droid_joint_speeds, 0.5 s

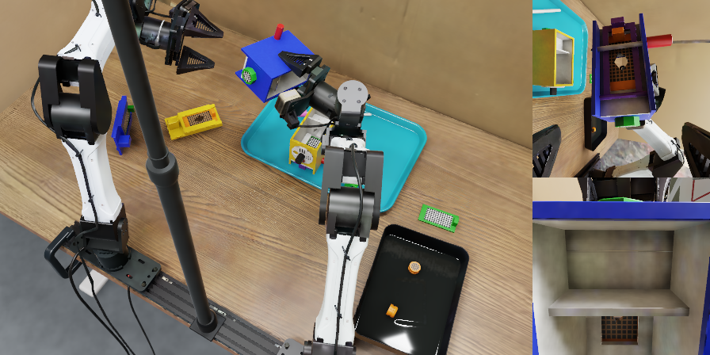R joints 24 129 84 63 -59 -64, 448 107 280, 9 98 18, 15 -19 97, 70. L joints 22 105 99 -72 73 -10, 397 237 316, 41 -87 -28, 8 -27 96, 88. Camera -259 -285 1067, 48 29 -83, 51 -86 -1

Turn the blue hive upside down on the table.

[0.00, 0.00, 0.00, -0.01, 0.00, -0.01, 0.68, -0.05, -0.07, -0.16, 0.28, 0.04, -0.29, 0.01]
